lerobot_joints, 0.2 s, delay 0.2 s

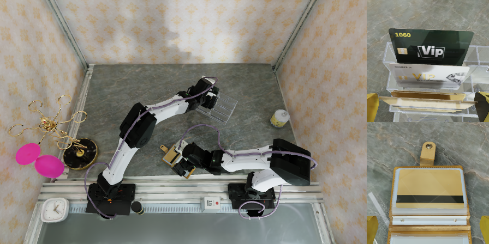R joints 71 81 31 0 11 14, 144 4 47, 40 53 -75, 80 -60 -1, 93. L joints -42 131 105 -16 -12 -9, 454 -120 101, 65 -38 -66, -50 -86 -1, 84. Camera -189 15 960, 49 -2 -87, -1 -100 2
{"right_j1.pos": 70.5, "right_j2.pos": 80.9, "right_j3.pos": 31.2, "right_j4.pos": -0.2, "right_j5.pos": 11.4, "right_j6.pos": 13.8, "right_grip.pos": 100, "left_j1.pos": -42.2, "left_j2.pos": 131.3, "left_j3.pos": 105.2, "left_j4.pos": -15.9, "left_j5.pos": -12.1, "left_j6.pos": -9.3, "left_grip.pos": 91}

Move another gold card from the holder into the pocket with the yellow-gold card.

{"right_j1.pos": 70.5, "right_j2.pos": 80.9, "right_j3.pos": 31.2, "right_j4.pos": -0.2, "right_j5.pos": 11.4, "right_j6.pos": 13.8, "right_grip.pos": 100, "left_j1.pos": -42.1, "left_j2.pos": 131.8, "left_j3.pos": 102.9, "left_j4.pos": -13.0, "left_j5.pos": -11.8, "left_j6.pos": -9.2, "left_grip.pos": 80}
